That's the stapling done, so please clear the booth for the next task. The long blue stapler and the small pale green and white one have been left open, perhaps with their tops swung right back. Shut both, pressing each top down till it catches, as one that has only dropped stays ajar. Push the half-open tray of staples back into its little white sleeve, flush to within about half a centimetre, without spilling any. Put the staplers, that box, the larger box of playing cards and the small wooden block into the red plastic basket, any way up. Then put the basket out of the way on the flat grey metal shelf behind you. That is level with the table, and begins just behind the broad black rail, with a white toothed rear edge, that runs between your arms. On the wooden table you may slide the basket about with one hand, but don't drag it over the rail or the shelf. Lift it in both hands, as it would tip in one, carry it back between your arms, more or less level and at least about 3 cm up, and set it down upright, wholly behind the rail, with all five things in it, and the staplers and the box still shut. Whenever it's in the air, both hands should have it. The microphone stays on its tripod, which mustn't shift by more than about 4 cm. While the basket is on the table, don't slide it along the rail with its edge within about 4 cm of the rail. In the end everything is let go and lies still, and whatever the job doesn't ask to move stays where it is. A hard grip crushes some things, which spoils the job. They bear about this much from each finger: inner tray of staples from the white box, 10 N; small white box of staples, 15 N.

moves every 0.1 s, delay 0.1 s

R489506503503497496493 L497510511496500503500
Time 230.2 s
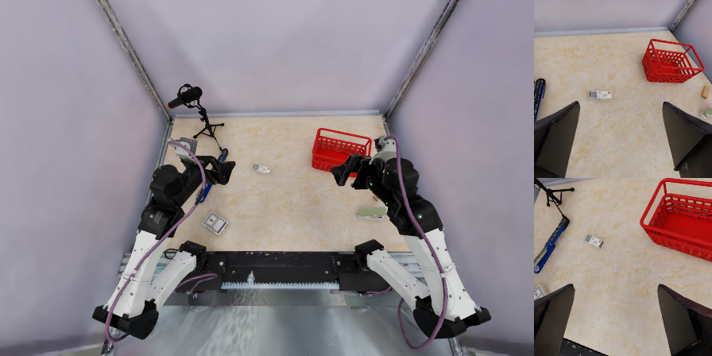C561 R557662345467537587591536520089 L460655352547511587585470457089

R477512505506494493493 L494521521492501506500
R467517508509491489494 L491530531488501509500
R478509510509495491500 L495523523491503508500
R482503516512497491493 L497517520492505508492
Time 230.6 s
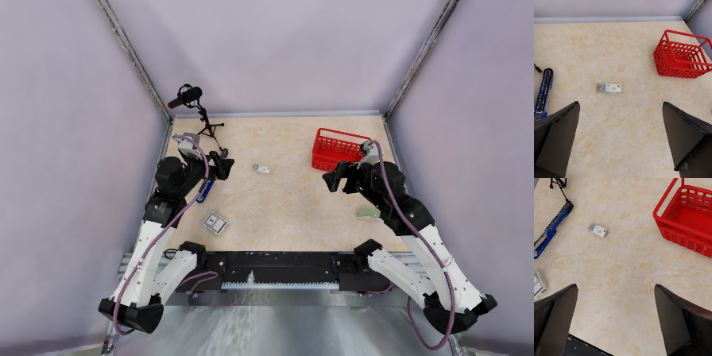C561 R549668344460539583590531529082 L457664359544524587588470464089

R480502519514497491493 L497509519495506508492
R473507519515495489495 L494505525495505509494
R467511517515492487493 L493511530493505510495
R468508518516493487493 L493517531491505511500
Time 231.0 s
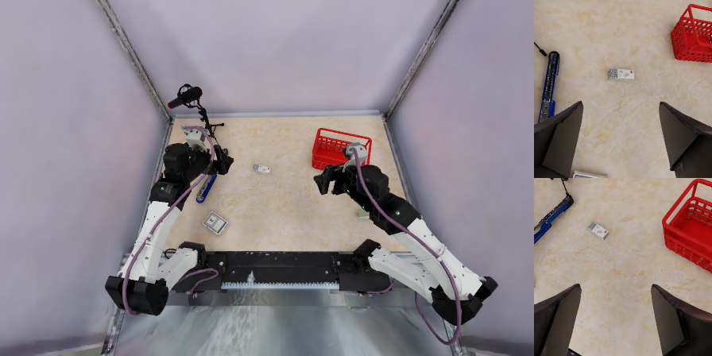C561 R542672346457536583590520538074 L456673367543538582590473466081

R470505518517493488495 L492519529491505511500
R469503517517493489493 L492516529492505511500
R469503516517492489494 L491515530492505511500
R469502515517492490495 L491515530492505511500
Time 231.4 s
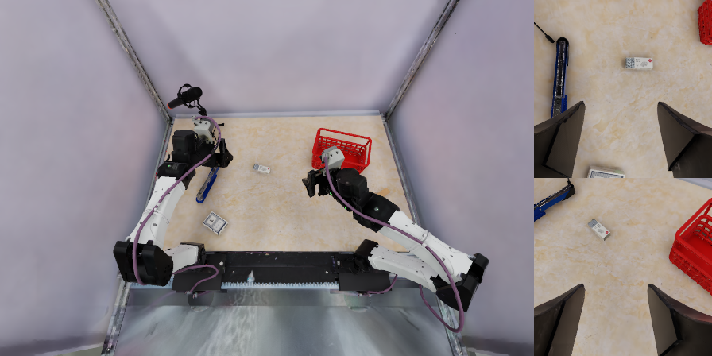C561 R532678349453534581587504549065 L453683376539555574592478467078

R469503515517491489493 L490517531491504511492
R469503514517491489494 L488519532490504512492
R469501513517491490495 L487519532490503512494
R468502512517490490494 L485520532490503512495
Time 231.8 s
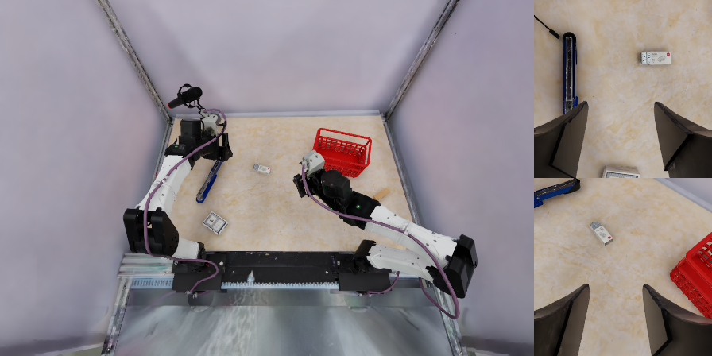C561 R523684352449533580581487557057 L451692386536567564593482466070

R469503511517490490494 L485522531489502512500
R470500511517490491495 L485521530489502512500
R468500510516490491493 L484522531488502513500
R467502510516489490494 L483524530488502513500
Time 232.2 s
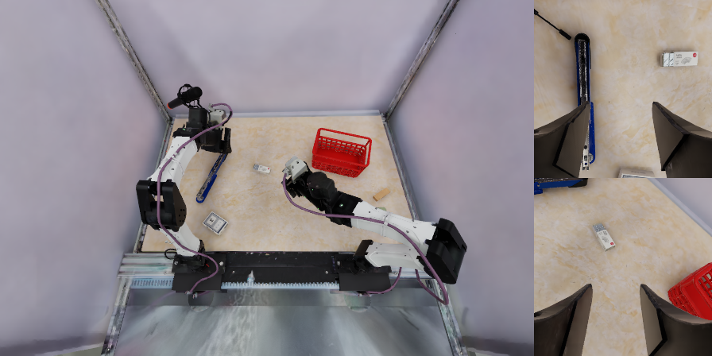C561 R515689355445531577572471563050 L449701396530579554593488466066

R466503508515488490500 L483524529487502513500
R465501508516488490494 L483526527487502512492
R464499508516487491494 L483527526487502512492
R462496508516487492495 L483528524487502512494
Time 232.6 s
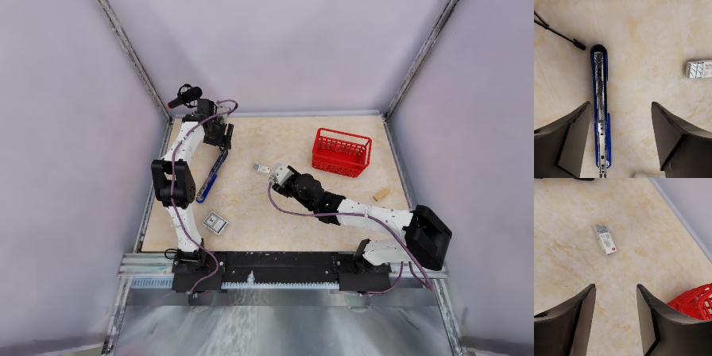C561 R507696357442533575561456566042 L446711408521587544594494466062

R461493509516486493493 L486532518490501509500
R459489509516486494494 L488535513493501507500
R457487509517486494495 L491538508495501504500
R466484507514489498500 L493523507498501503500
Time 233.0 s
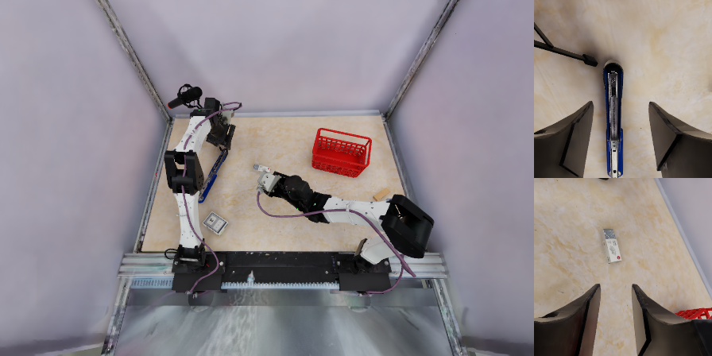C561 R499702359438534571546443568033 L444723414515593534594498465059

R463488507515488496494 L494511508
R459492508516487494494 L495500507
R460491508514488495495 L495494507
R456496507515486493493 L496494506
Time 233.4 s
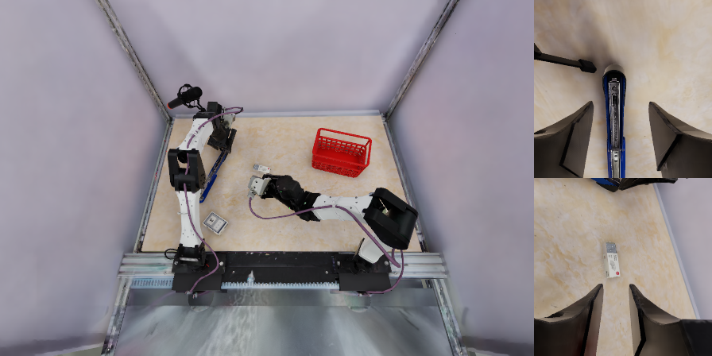C561 R491705362435534567533433566027 L443729414513594531594498465059

R455496507515485492493 L496494506
R458492508515487494495 L496494505
R454496507515486493493 L497494505
R454498506515486492494 L498495504
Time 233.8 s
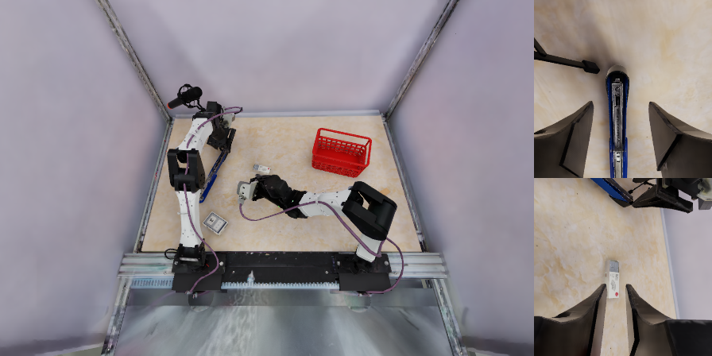C561 R481710364431536563517424563020 L442729415513594532594499465059

R452498507514486493495 L500496503
R450500507514486493494
R450501506513487493494
R447503506513487493500
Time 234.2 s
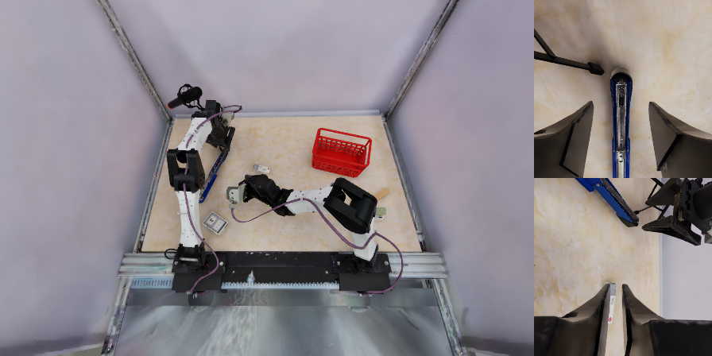C561 R470715367428538559502417556011 L442727416513593534594500465059

R458500503510489494500 L501501498
R458503501508489494500 L501502498
R458504501507490494500 L501501498
R450505503507490495500 L501502498
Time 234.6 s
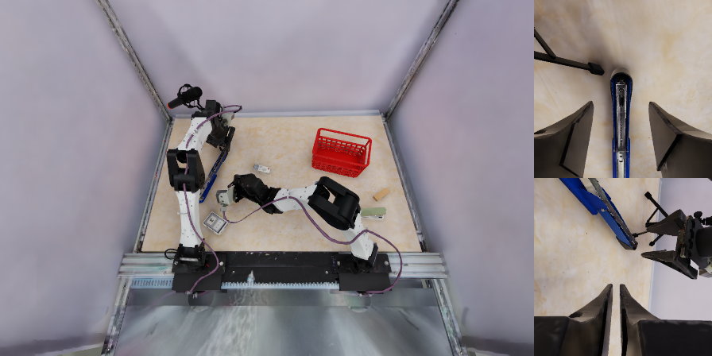C561 R458718370426538555491413548008 L442727416513593534594500465059

R458506500506491495500 L501501499
R458508498504492496500 L501501498
R457506498503492497500 L501501498
R451503501502493499500 L500501499
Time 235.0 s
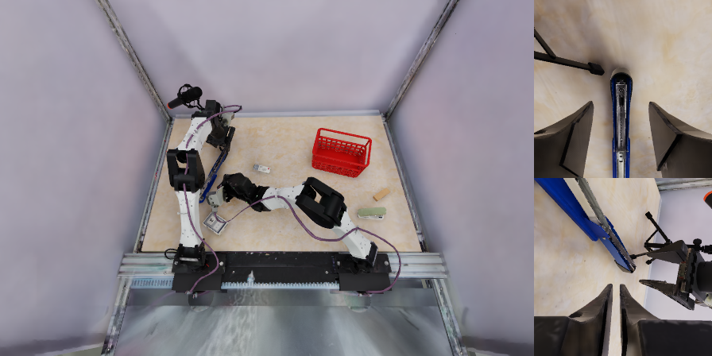C561 R447721372424539552484411544008 L442727416513593534594500465059

R458503499502494499500 L501502499
R464505496501494498500 L501501499
R469505495500495498500 L500501499
R470502496500495499500 L500501499
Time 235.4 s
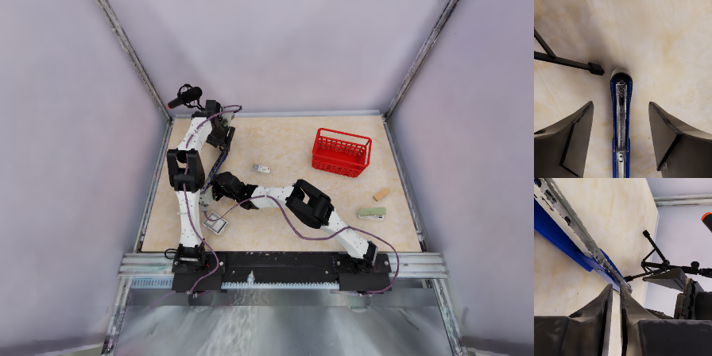C561 R435723374423539550482411542008 L442727416513593534594500465059

R473501496500495500500
R477501495500496500500
R480501494500496500500
R481500493501496500500
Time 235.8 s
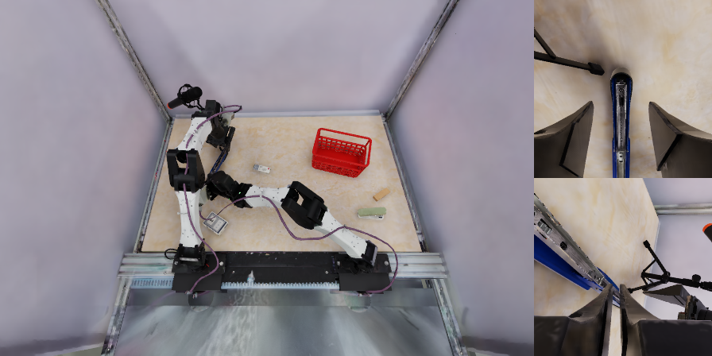C561 R429724375422539549481411541008 L442727416513593534594500465059

R482499493501496500500
R482498493501496500500
R482497494501496501500
R484497493500497501500
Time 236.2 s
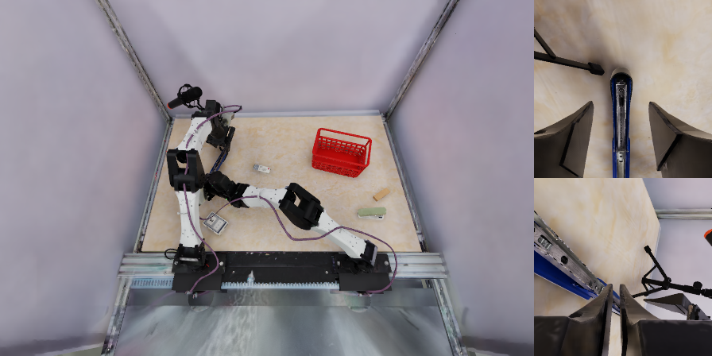C561 R426725375422540548480411541008 L442727416513593534594500465059

R488497493500497500500
R490497492
R491496492
R491495493
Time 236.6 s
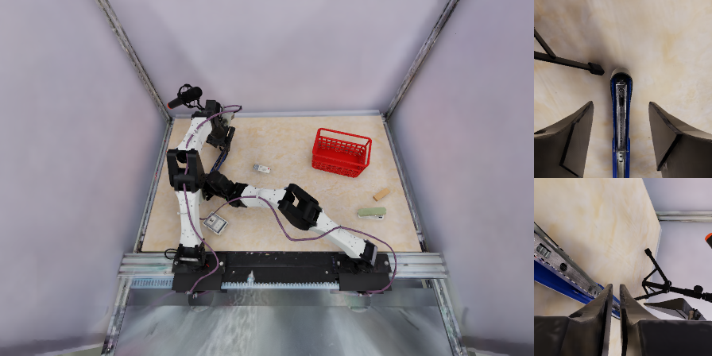C561 R425726375422540547479411541008 L442727416513593534594500465059

R491495493501497502500
R492496494501498502500
R495498495
R497497499
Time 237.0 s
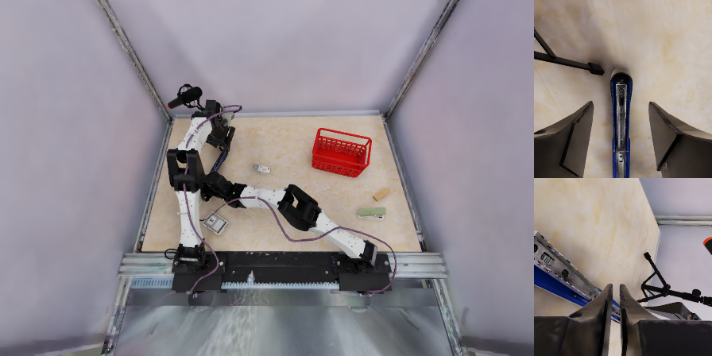C561 R423725373421540546479411541008 L442727416513593534594500465059

R499497501
R500496503
R500496503
R500496503
R500497503
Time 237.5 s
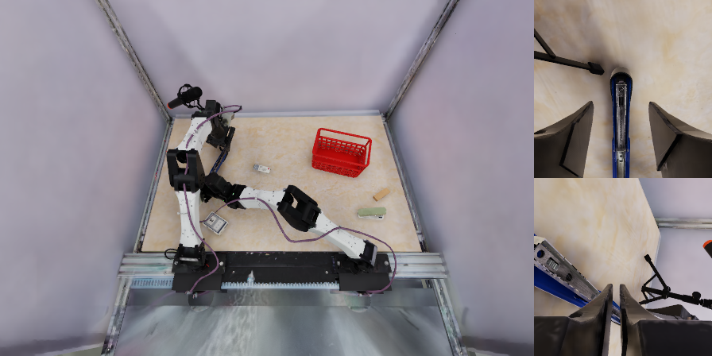C561 R423726373420540545479411541008 L442727416513593534594500465059

R500497503
R500498502
R501499502
R501500502
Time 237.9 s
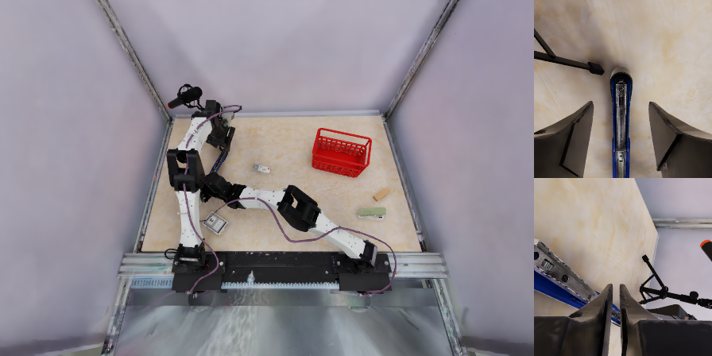C561 R422725373420539546480411540008 L442727416513593534594500465059

R502501502
R502501501
R501510500 L500513499499500500495
R500518499 L499525499499500500495
R501523498 L499533499500500500490
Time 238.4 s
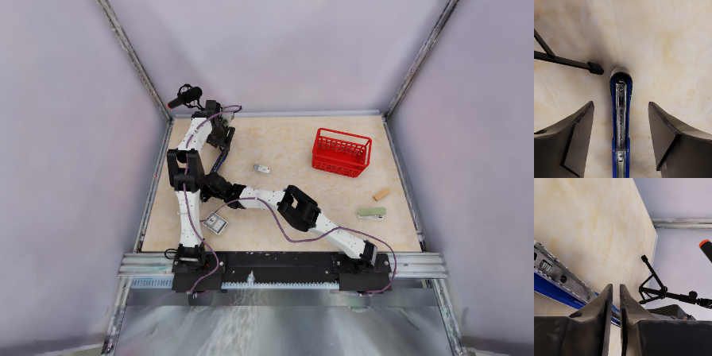C561 R422724373420538546480410540008 L442728416513594533594500465056

R502526497 L500535502501500500490
R503524497 L501526507503500499492
R504522497 L501517511505500499500
R505519497 L501507512506500499500
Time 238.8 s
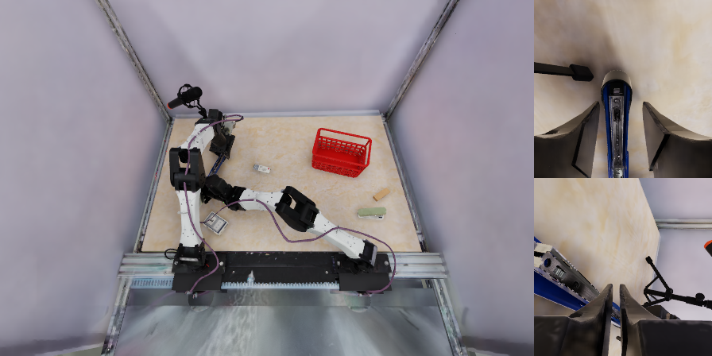C561 R421729373419537546481410540008 L442739413513595529594498465046

R505519496499500497500 L501502510505500499500
R505517496499500497500 L501499509504500499500
R505515497499500497500 L501498508504500499500
R505514497499500497500 L501499507503500499500
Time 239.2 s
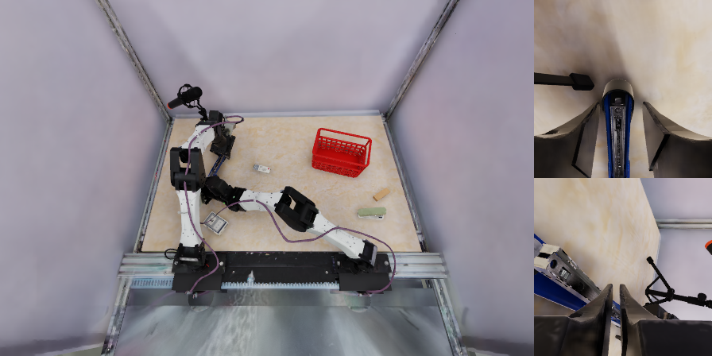C561 R421730373419536546482410539008 L442741414513594530594499465046

R505515497499500497500 L500499506503500499500
R505514497499500497500 L500499505502500499495
R503509497 L500499503502500500495
R503509498498500497500 L500500501501500500490
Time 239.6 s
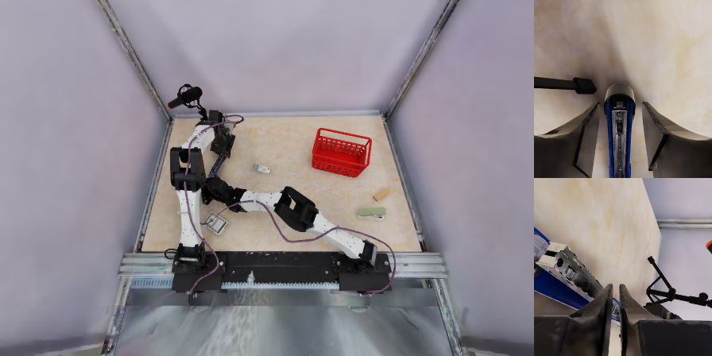C561 R422731373419536546482410539008 L442740415513594533594499465043

R503509498498500497500 L500500500500500500490
R503509498498500496500 L500499500500500500490
R503509498498500497500 L500499500500500500490
R503509498498500497500 L500498500500500500490
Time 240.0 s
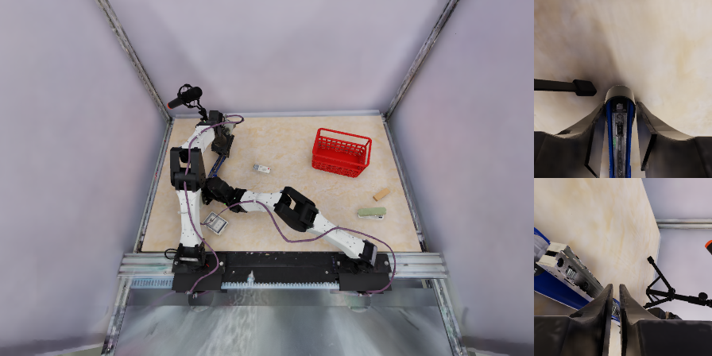C561 R422731373419536546482409538007 L442741415513593533594499465031

R503509498498500497500 L500499500500500500490
R503509498498500497500 L500499500500500500490
R503509498498500497500 L500499500500500500495
R503508498498500497500 L500499500500500500495
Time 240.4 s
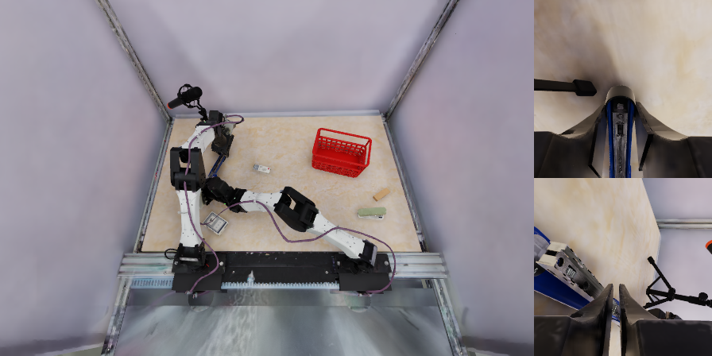C561 R422731373419536546482409538007 L442741415513593533594499465028

R503508498498500497500 L500488500508500497495
R502507498498500497500 L500478501516500494505
R502507498498500497500 L500469501523500491500
R502506499 L500459502526500490500
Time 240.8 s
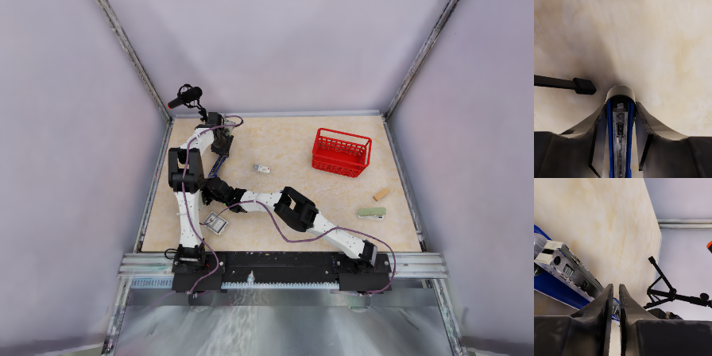C561 R422732372419537546481410539007 L442741414515591539593500464028

R502503500 L499451505530500489500
R502502501 L498447507532500489500
R502502502 L497447505532499488500
R502502502 L496448504532499488500
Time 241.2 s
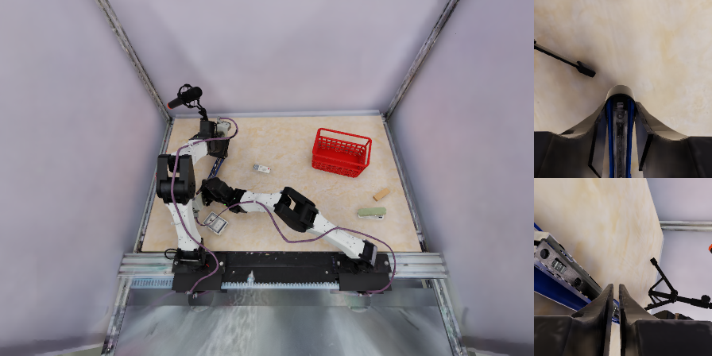C561 R422732372419538545480410539007 L442733412523578558593499464028

R502502502 L495449500524499491500
R502502502 L493448496517499494500
R501502501 L492449491510499497500
L490450486508499498500
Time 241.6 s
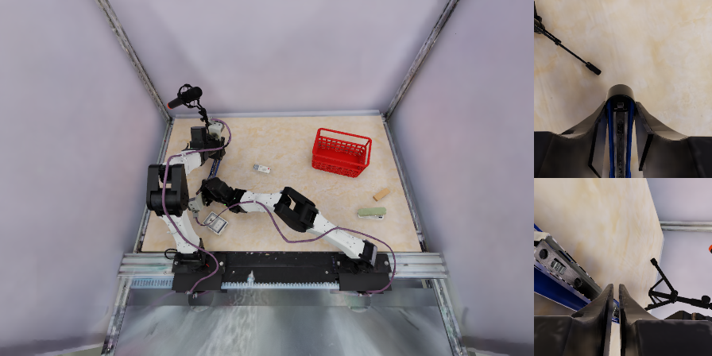C561 R422732372419538545480410539007 L441725409529565571593498464028

L490453481507499499500
L489457477507500499500
L489464476506500500500
L490471477506501500500
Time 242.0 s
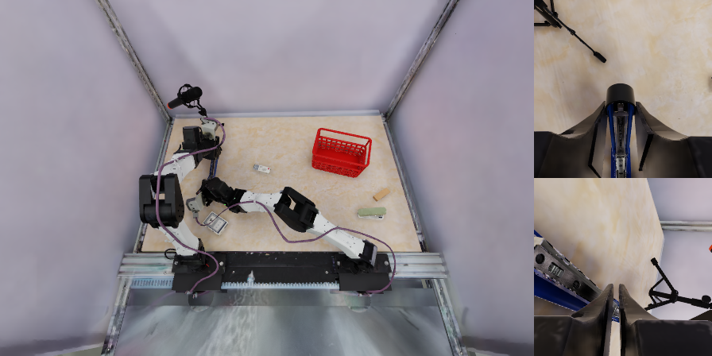C561 R422732372419538545480410539006 L437716403528562573594498465028

L492477480505501500500
L495482486504501500500
L495485488503501501500
L495487489503501501500
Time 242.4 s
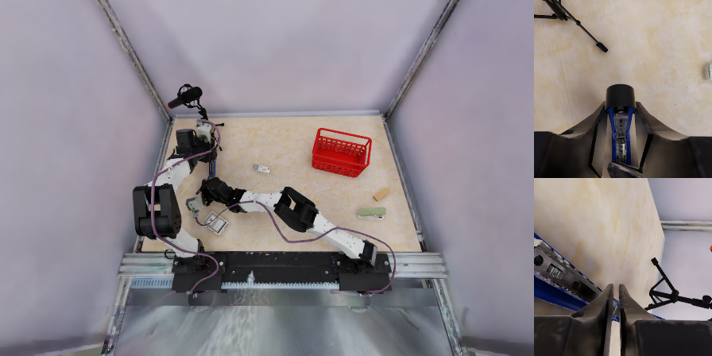C561 R422732372419538545480410540006 L435712398529561574594498465028

L495488488503501501500
L495489487
L494490487
L494491487
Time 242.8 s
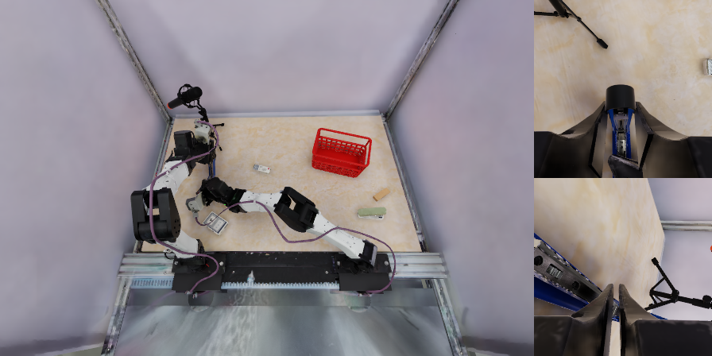C561 R422732372419538545480411540006 L435710396529560575594498465028

L494492487
L495493490
L496494492
L497495494
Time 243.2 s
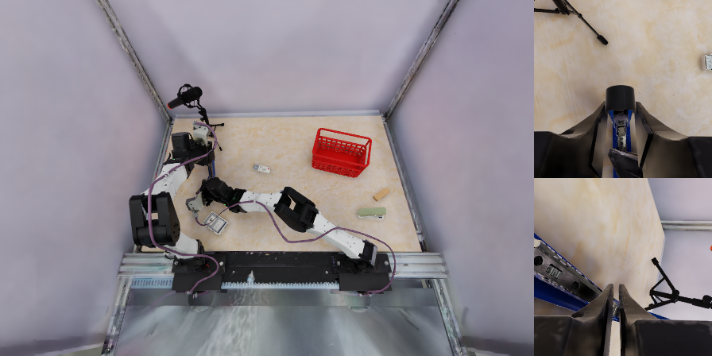C561 R422732372419538545480411540006 L434709393530559575593498464028

L497495495
L497495495
L497495495
L497495496
L498496498
L499497500
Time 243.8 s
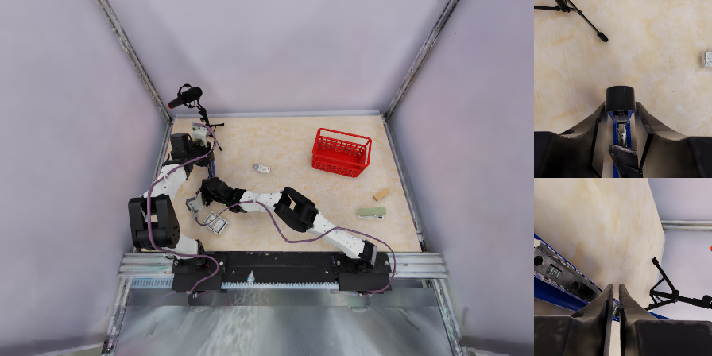C561 R422732372419538545480411540006 L433709392529560575593499464028

L500498502
L500498502
L500498502
L500498502
L499498502
L500498502
L500498502
L500498502
L500498502
L497501493497498501500
L495504485493497503500
L493504479491497504500
L491504475489498504500
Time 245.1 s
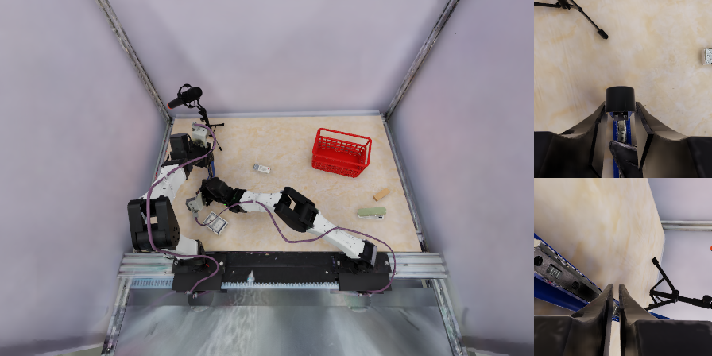C561 R422732372419538545480411540006 L433708390528561574594499465028

R502494499 L491506474488498504500
R503488498 L491507474487499503500
R510481495 L491509475486498503500
R518475491 L491510475486498503500
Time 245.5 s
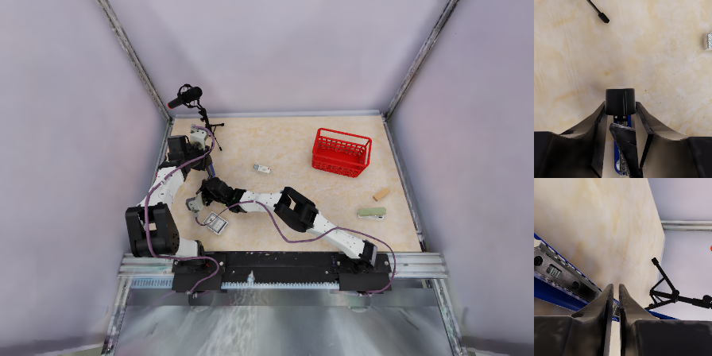C561 R422732371419538545480411540006 L431708384526566571594500465028

R532473492500501501500 L491511477486498503500
R539471495500502502500 L491511478487498503500
R543469500501503505500 L491512479487498504500
R525456505504502510500 L493512481488498503500
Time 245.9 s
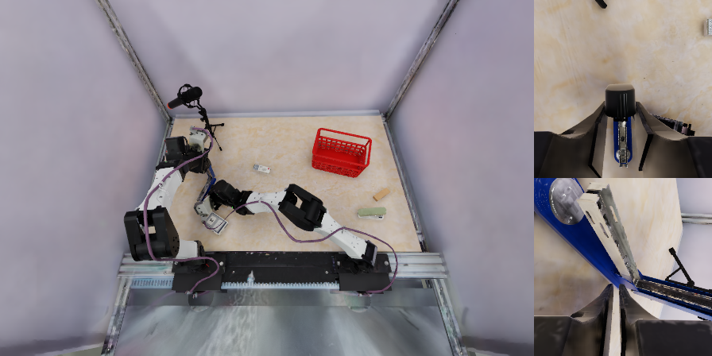C561 R434737366424549543471416545007 L430708381526569568594500465028

R522437511505504515500 L493514479486499503500
R524436512505504516500 L492516476485498503500
R530434509505505516500 L491518473483498504500
R519433510507504517500 L494514478486499503505
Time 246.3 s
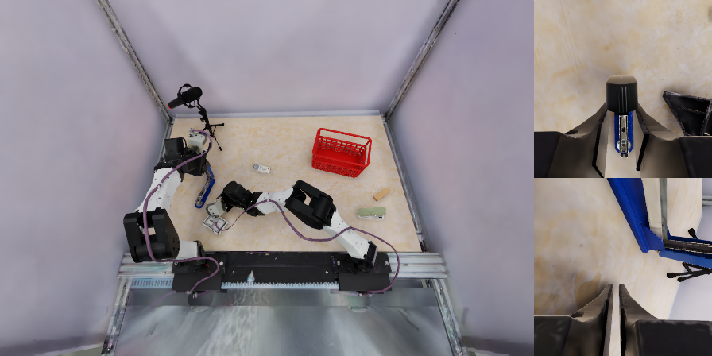C561 R447739365428555543469419550007 L428710377523574564594501466023

R516431509506505519500 L495512480488499502500
R516429508506507520500 L495511481489499502500
R500500500500500500500 L500500500500500500505
R500500500500500500500 L500500500500500500500
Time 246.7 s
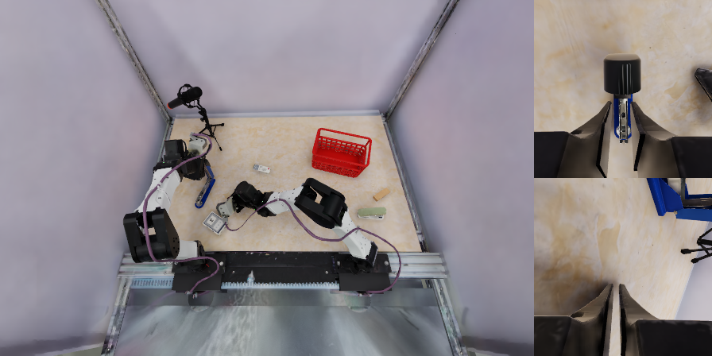C561 R459739363432558544470423556007 L426712373520579558594501466019

R490498504 L501499501
R499497499 L501502499499500499505
R500496498 L502504498
R499496498 L502505498497500499500
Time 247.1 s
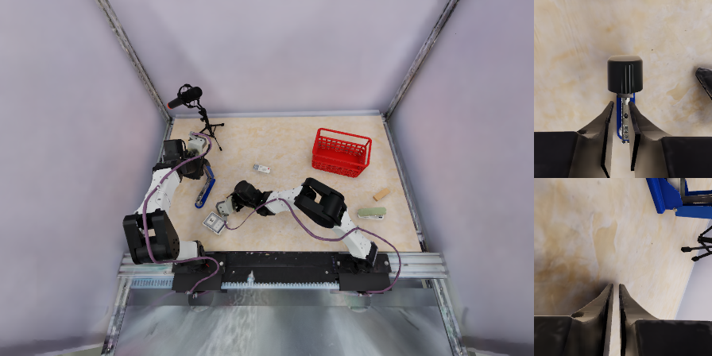C561 R458739365432558545471422556007 L426711374520578560594502466013

R500496498 L502505497497500499505
R500496498 L502505497497500499500
R500496498 L502505497497500499500
R500496498 L502505497497500499505
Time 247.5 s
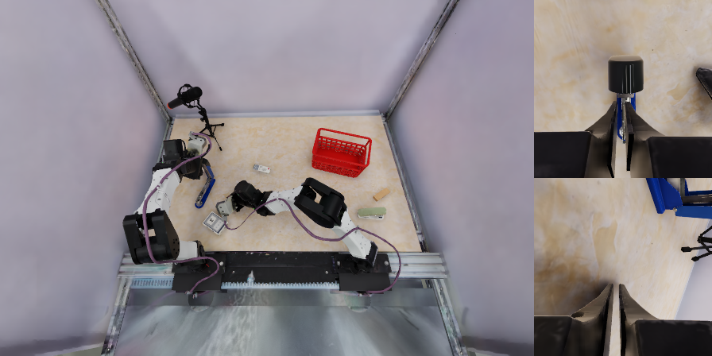C561 R458739365432558545471422556007 L426711374520578560594503466007

R500496498 L502505497497500499500
R500496498 L502505498
R500496498 L502505498498500499505
R500496498 L502504498
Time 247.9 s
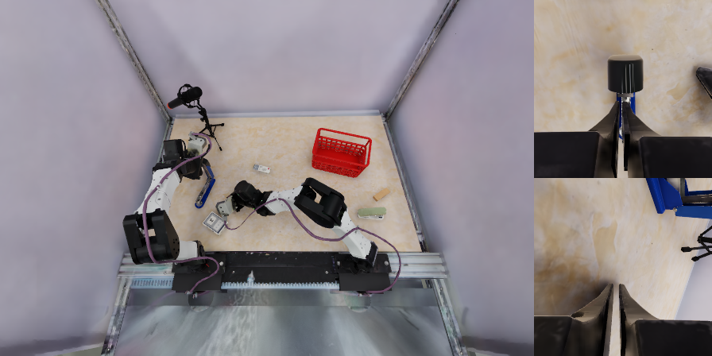C561 R458739365432558545471422556007 L426711374520578559594502466003

R499496498 L502502499
R500496498 L502502499499500499505
R500496498 L501502499
R500496498
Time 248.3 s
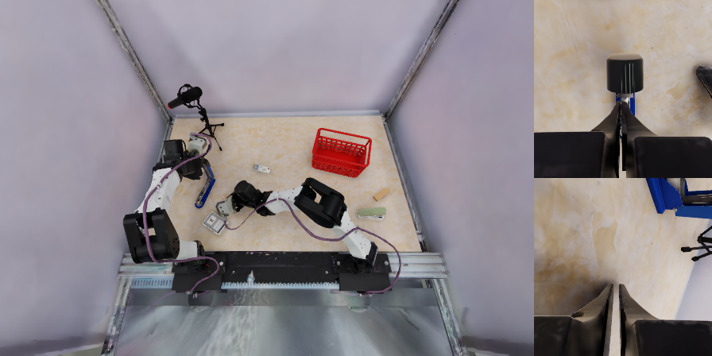C561 R458739365432558545471422556007 L426712373520579559594502466000

R500496498
R500496498
R500496498
R500496498
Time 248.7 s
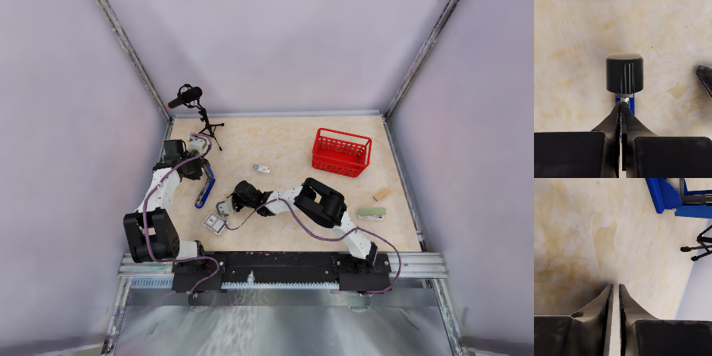C561 R458739365432557545471422556007 L426712373520579558594501466000

R500496498
R500496498
R499496499
R499496499
